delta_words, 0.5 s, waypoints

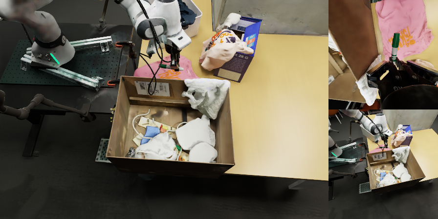R 58 840 658, 15 98 -12, 14 10 99, 17. Camera 1046, 0 89 46, 100 0 0

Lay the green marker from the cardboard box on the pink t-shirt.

R right 6 down 121 near 2 cw 1 tipright 1 close 16
